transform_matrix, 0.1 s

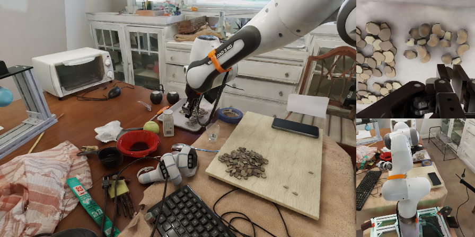R 766 -169 47, 23 -10 -97, -3 99 -11, 12. Camera 382 535 501, 46 -73 -51, -85 -53 0
matrix: -0.972 -0.029 0.234 0.766 -0.053 0.994 -0.097 -0.169 -0.229 -0.107 -0.967 0.047; gripper: 0.012

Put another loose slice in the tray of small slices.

matrix: -0.973 -0.030 0.227 0.780 -0.043 0.998 -0.051 -0.153 -0.225 -0.060 -0.972 0.038; gripper: 0.000
